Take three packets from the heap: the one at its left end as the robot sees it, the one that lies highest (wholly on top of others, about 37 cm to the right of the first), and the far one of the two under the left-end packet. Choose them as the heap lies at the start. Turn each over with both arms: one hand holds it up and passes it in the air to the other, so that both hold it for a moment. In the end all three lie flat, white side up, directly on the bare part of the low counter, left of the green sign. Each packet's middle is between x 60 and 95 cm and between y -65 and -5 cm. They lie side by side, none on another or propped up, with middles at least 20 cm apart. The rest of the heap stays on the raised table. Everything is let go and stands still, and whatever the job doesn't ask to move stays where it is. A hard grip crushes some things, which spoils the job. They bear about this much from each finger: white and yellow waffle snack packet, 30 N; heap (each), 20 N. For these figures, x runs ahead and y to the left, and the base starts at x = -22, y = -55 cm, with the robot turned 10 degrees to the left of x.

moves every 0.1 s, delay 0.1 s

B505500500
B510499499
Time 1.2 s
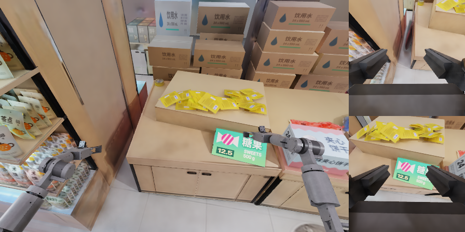C542 R613684414499565576600502499075e617640274 L382698399501567574600499499075e378642258 E500543

B515498498
B518498498
B520497497
B520497497
B520496497
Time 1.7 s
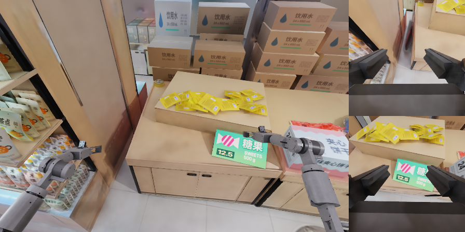C543 R614685415500565576600502499075e618641274 L383698401502567574600499498075e378643260 E500543

B520496497
B520496497
B520497497
B520497497
B520497497
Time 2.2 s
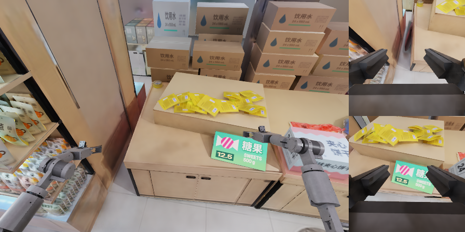C543 R615685413500565576600502499075e618641272 L383699399502567574600499498075e379643258 E500543

B520497497
B519497497
B519496497
B519496497
B520496497
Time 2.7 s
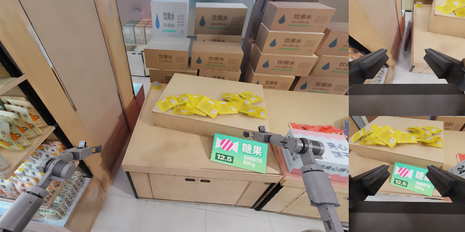C542 R618683415500565576600502498075e620639274 L386696403502567574600499498075e381641262 E500543

B520497497
B520497497
B520497497
B520497497
B520496497
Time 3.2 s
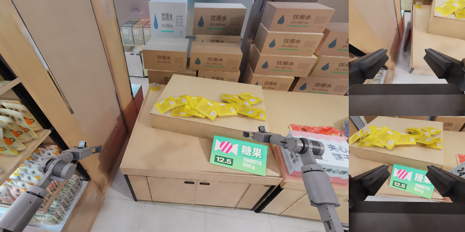C542 R613684417500565576600502499075e616640275 L382698403502567574600499498075e377642262 E500543

B520496497
B520496497
B520497497
B520497497
B520497497
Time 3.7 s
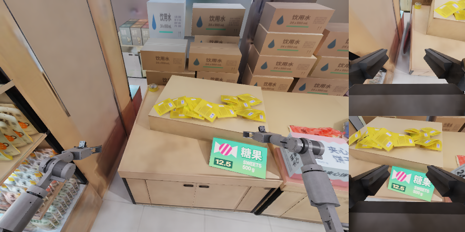C543 R612688418499565576600502500075e618644277 L381702400501567574600499500075e379646259 E500543

B520497497
B520497497
B520497497
B520496497
B520496497
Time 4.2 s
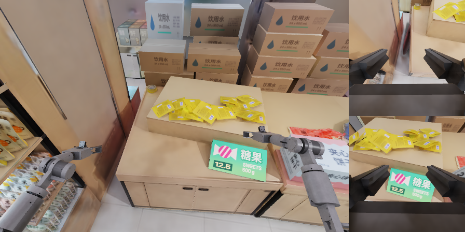C543 R615688415500565576600502499075e619644273 L384702400502567574600499499075e380646259 E500543

B520496497
B520497497
B520497497
B520497497
B520497497
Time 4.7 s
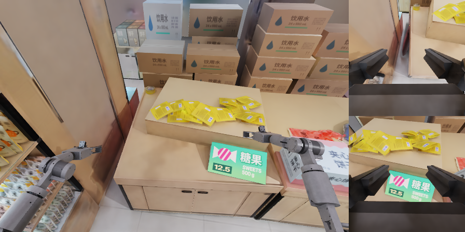C542 R613688419500565576600502499075e616644278 L381702405502567574600499498075e377646263 E500543

B520496497
B520496497
B520496497
B520497497
B519497496
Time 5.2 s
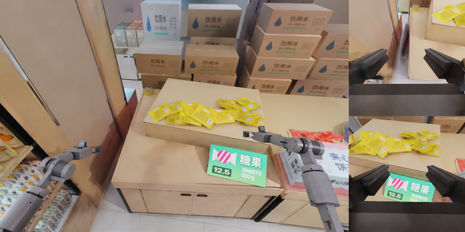C542 R615682418499565576600502499075e619638277 L384696402501567574600499499075e380640261 E500543

B519497496
B519497497
B520497497
B520497497
B520496497
